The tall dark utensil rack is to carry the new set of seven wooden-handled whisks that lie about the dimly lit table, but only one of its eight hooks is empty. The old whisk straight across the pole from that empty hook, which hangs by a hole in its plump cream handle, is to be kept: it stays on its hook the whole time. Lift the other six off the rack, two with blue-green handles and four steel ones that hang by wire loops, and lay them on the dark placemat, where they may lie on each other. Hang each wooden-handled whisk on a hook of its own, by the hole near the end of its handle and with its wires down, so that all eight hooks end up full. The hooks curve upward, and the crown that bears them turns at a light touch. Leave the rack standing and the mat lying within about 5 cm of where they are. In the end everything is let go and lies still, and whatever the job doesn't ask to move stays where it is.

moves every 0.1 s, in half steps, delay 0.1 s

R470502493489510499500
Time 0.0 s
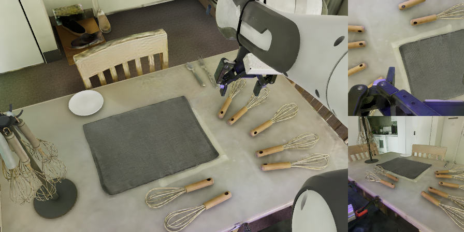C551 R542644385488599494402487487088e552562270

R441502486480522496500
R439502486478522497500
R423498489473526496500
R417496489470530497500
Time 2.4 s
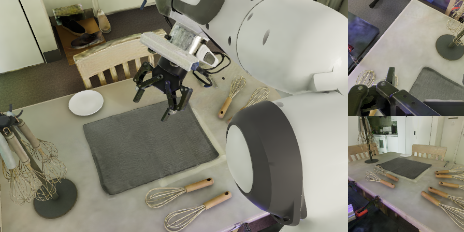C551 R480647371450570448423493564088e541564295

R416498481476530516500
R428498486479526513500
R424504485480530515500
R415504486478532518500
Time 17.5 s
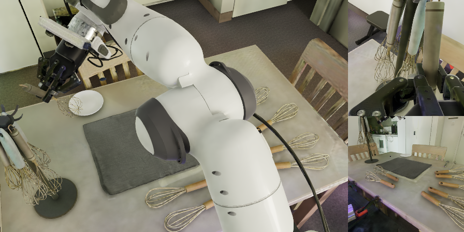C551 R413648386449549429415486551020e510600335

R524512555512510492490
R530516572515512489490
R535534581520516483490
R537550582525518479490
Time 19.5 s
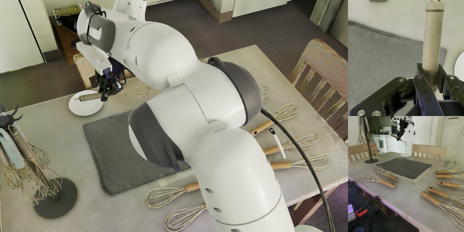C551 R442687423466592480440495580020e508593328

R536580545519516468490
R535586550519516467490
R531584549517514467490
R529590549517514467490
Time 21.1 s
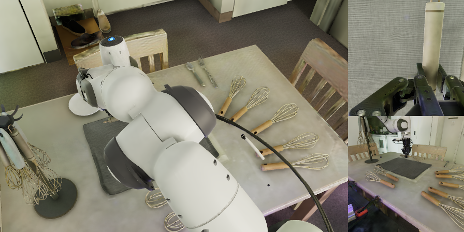C551 R459727435505600500466502594020e494614331

R486540521506494494490
R485540520506494494490
R485540520506492494490
R485542518504492494490
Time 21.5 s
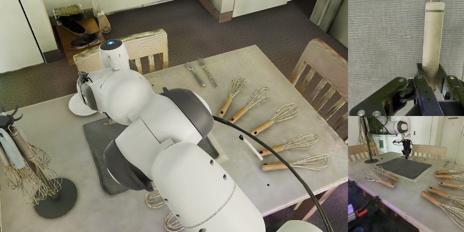C551 R459729436506600500466502594020e493616332

R485536518505492496490
R485530518505494496490
R485526518505494496490
R484522516505494496490
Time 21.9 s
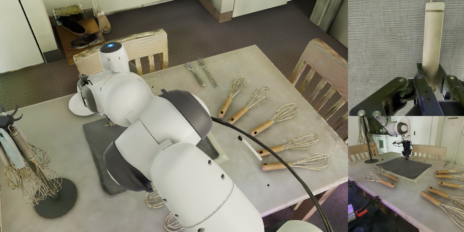C551 R459731436507600501466502594020e493617332

R484522516505494496490
R486522515505494496490
R485522513503494497490
R487516511
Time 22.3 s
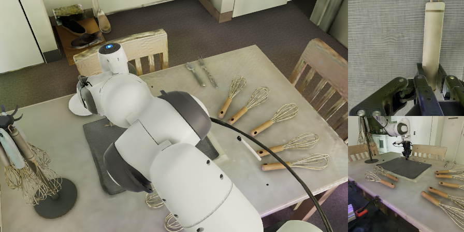C551 R458733437509600502464501593020e493619332

R490508508
R496500506
R499496503
R502494499
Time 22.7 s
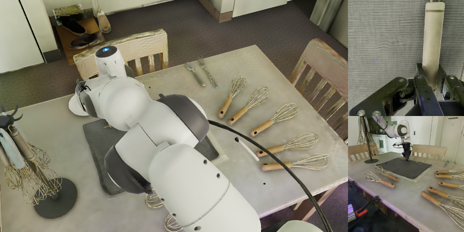C551 R457735438509600503463500593020e492622333

R501496497
R500496494
R499498492
R499498492
R502496493
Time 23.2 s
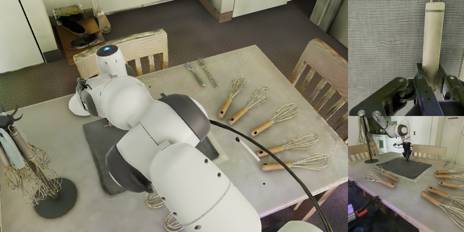C551 R457734439508600503463500593020e493622334

R503496495
R503496495
R503496495500500500514
R503496495500500500508
R503496495500500500508
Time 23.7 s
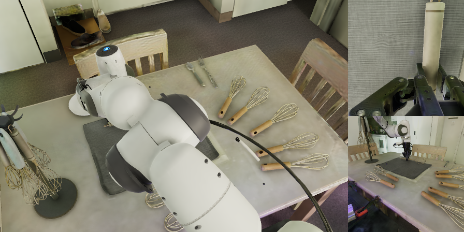C551 R457734439508600503463500593027e493622334

R504498494
R504500494
R503502495
R501502496
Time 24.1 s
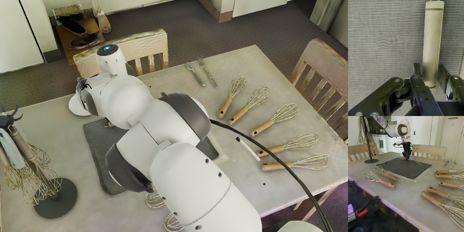C551 R457734438508600503464500593027e493621333

hold
hold
hold
R501500504
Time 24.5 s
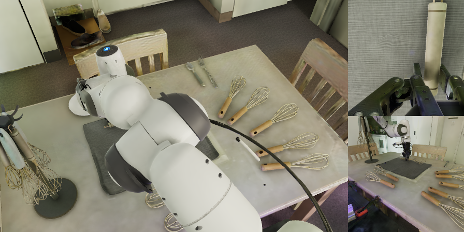C551 R457734437508600502464501593027e493620333

R501500504
R500454500499502504500
R498408494497504509500
R494376475491510524500
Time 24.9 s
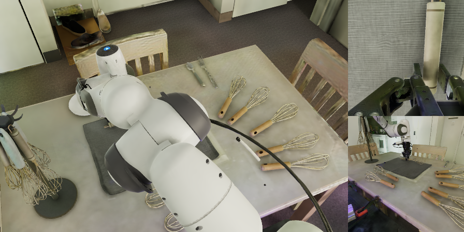C551 R456731438507600504464499593027e494617332

R491360453485514537500
R487368422478518547500
R482380399476520554500
R478394381476520556500
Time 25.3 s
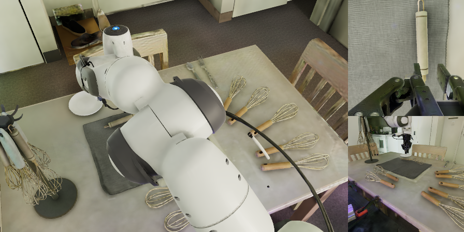C551 R455712434489599500472497596027e499602328

R475404371479518557500
R472410370483520558500
R472414370488520559500
R475414373491522558500
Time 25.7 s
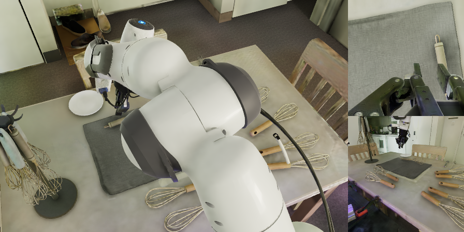C551 R450699417463593492482501598027e509585320

R476412375493522557500
R479410378495524556500
R480406382497524556500
R482406388499524555500
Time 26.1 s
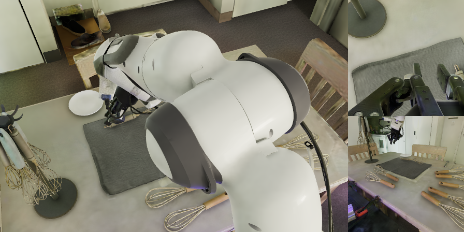C551 R445688398438579494492501600027e520573308

R482404392502524556500
R480402395503524556500
R482402399503526556500
R482400401505526555500
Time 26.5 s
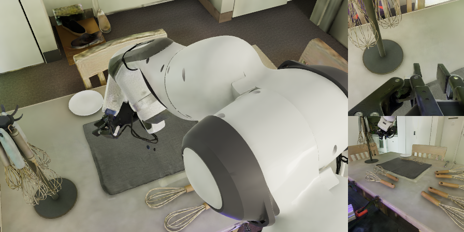C551 R441677381419559501503501600027e531566295

R481398403507526554500
R475394403510524556500
R466390404510524558500
R452388411511522560500
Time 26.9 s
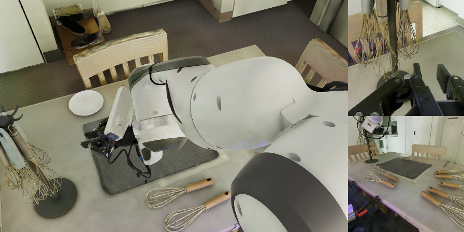C551 R438667364408538513514501599027e541562283

R440388419514524561500
R436408453512518549500
R438428484509514535500
R446444514506510525500
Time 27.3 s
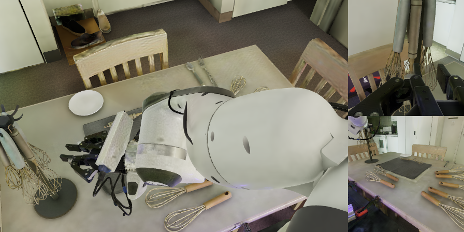C551 R431658350404517522522501598027e546561276

R448452528506508519500
R450460533506508517500
R450464535505506515500
R449468536502506514500
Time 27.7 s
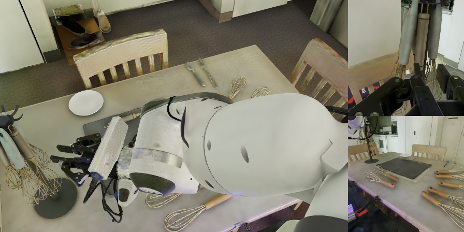C551 R428655349404512524524500597027e546561275

R449470538502506514500
R447470538502506512500
R449472538502506512500
R456472538502506512500
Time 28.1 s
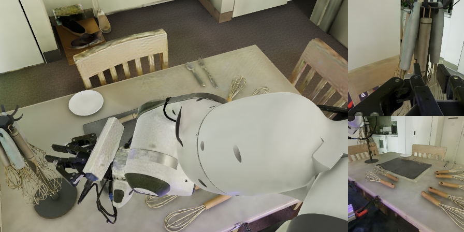C551 R425654349403510524524500597027e545561276

R460474538504506511500
R464474539503506510500
R466474538503506510500
R468474538501506510500
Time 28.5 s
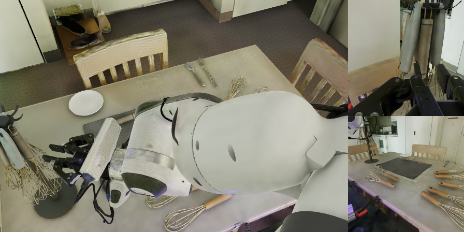C551 R424654349404510524525500597027e543561277

R468474536501506510500
R470478531501504508500
R478486522502502506500
R487494513
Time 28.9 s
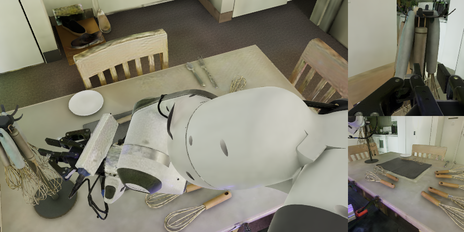C551 R421651353404506527527500596027e541561279

R496498506
hold
R506496498
R506494498
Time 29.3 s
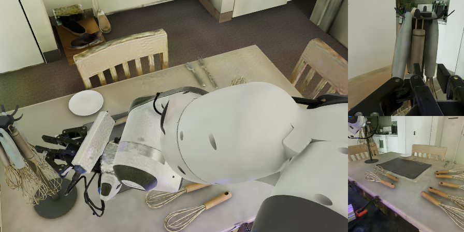C551 R419651354404506527527500596027e540562280

R506494498
R506494498
R506494498
R506494498
R506496498
R506498498
R506500498
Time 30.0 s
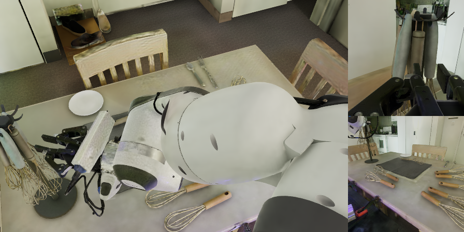C551 R419651354404505527527500596027e540562280

R506502498
R506502498
R506502498
hold
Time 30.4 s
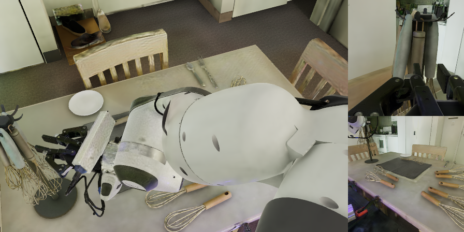C551 R420651353404505527527500596027e540562279

hold
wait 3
R492524496
R486548490
R468560492
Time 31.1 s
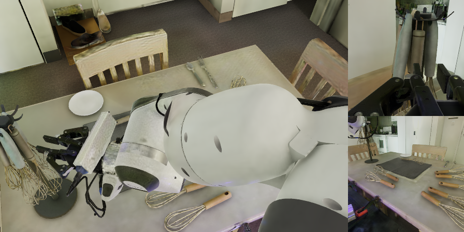C551 R421652353404505527527500596027e540562280

R454564494
R450554495
R446538503
R444524510
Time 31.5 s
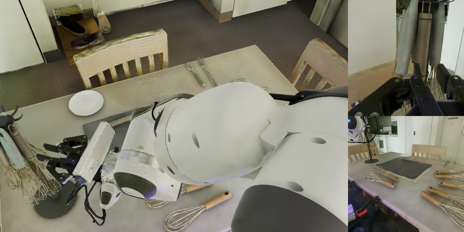C551 R418659352404505527527500596027e535562283

R445514512
R447512511
R451514510
R458514507
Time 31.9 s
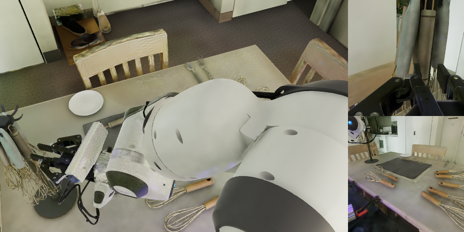C551 R413659353404505527527500596027e531563286

R460516507
R459514505
R459514505
R459514505
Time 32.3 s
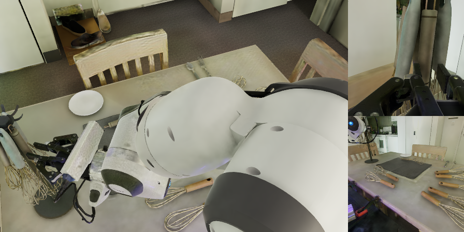C551 R411659354404504527527500596027e530564287

R466516505
R470516504
R473516502
R475514502
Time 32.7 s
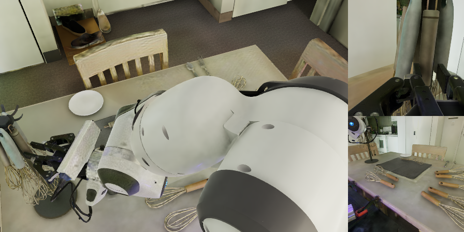C551 R410659354404504527527500596027e528564288

R477514501
R477514499
R479514501
R485512501
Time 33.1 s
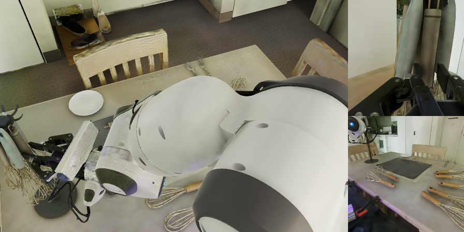C551 R408660354404504527527500596027e527565289

R492508502
R499502503
hold
R504496499
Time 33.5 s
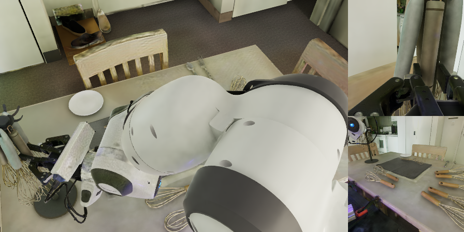C551 R406661354404505527527500596027e525565290

R504496499
R504496499
R504496499
R504496499
R504496499
R504496499
R504496499
R504496499500500500472
R504498499500500500472
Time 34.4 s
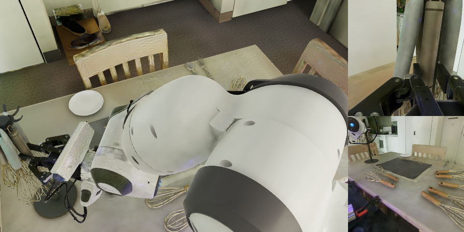C551 R406661354404505527527500596024e525565290

R504498499500500500476
R504500499500500500480
R504500499500500500481
R504500499500500500481
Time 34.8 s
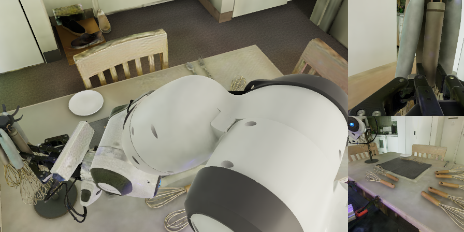C551 R406661354404506527527500596019e526565289

hold
hold
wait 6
R510498497496488493490
R518494496492476488490
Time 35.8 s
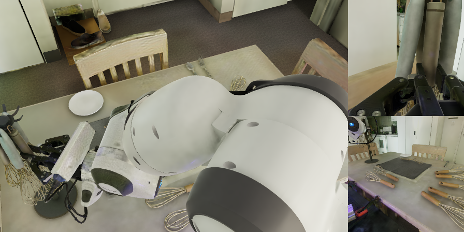C551 R407661354404506526526500596019e527565289

R526492496487466481490
R532490500486464477490
R531486505486464475490
R528484508486462475490
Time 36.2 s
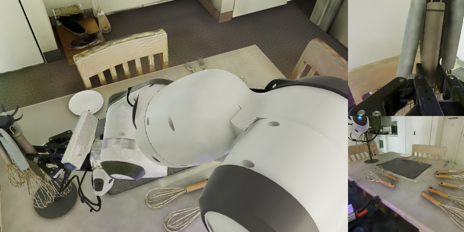C551 R412660353402516508509502600019e530564288

R522488510487462473490
R520492515489462472490
R516496516491462471490
R514498518491462471490
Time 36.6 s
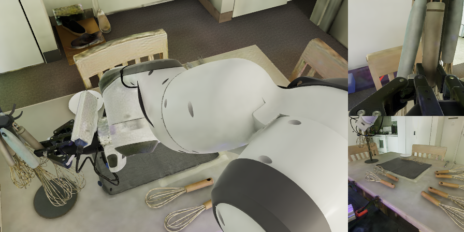C551 R417658354405530489490505599019e533563288

R512498517489460474490
R511502520489460474490
R508506525491460471490
R507510529493460471490
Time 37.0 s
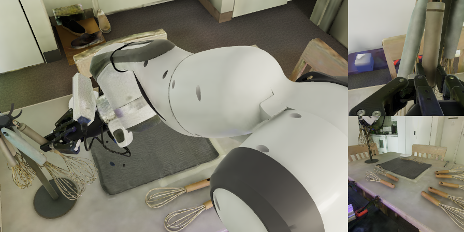C551 R420655356413541472473508596019e533564290

R504510532493458471490
R502510533494458470490
R497514535494458477490
R491518537493458484490
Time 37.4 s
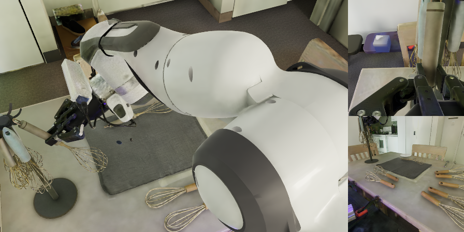C551 R422654359426551457456511589019e529566296

R487522536492458490490
R487524538493458492490
R485524537493456492490
R485522537496454493490
